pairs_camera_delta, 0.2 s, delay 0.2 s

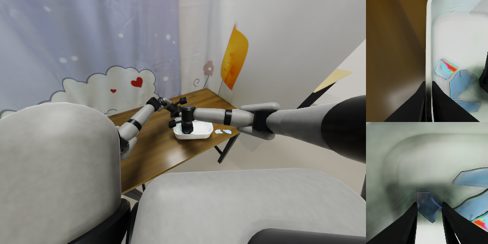R 26 69 670, 2 69 72, -5 -72 69, 29. L 5 -41 709, 71 46 53, 4 72 -69, 7. Base. Camera 549, -1 -69 -72

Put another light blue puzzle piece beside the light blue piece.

R: position x=-1 y=-4 z=-9 rotation rx=+0.2 ry=-0.7 rz=-0.7 grip=-6 | L: rotation rx=-0.1 ry=+0.1 rz=+0.1 grip=-5
